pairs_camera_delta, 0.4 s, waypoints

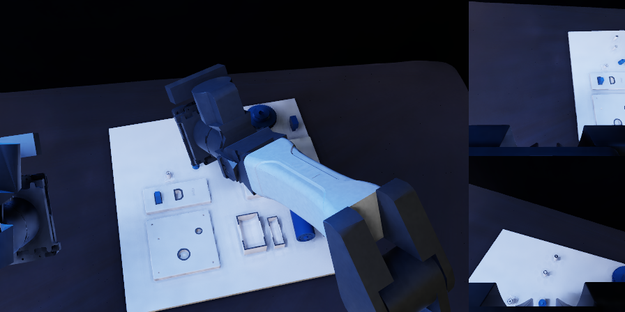R -62 -21 912, -42 -25 87, 86 -42 29, 28. L -260 115 696, -12 -5 99, 98 -15 12, 23. Camera 823, 0 -58 -82

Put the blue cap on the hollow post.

R: position x=-1 y=+30 z=+25 rotation rx=-3.0 ry=+0.5 rz=-2.2 | L: position x=+3 y=-10 z=+3 rotation rx=+1.2 ry=+0.7 rz=+1.7 grip=+1
